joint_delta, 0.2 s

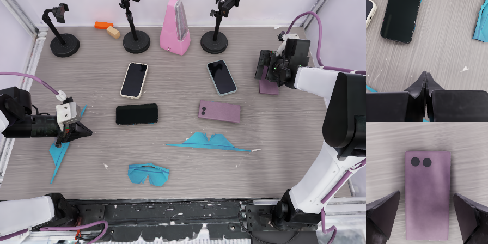R joints -5 117 69 4 2 1, 496 -350 26, 70 -8 -71, -12 -99 0, 85. L joints 19 83 46 -56 54 93, 237 266 90, 23 -77 -59, -96 -29 2, 0. Camera 15 -13 709, 38 -1 -92, 0 -100 1

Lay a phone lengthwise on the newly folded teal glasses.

R500518501508505503501
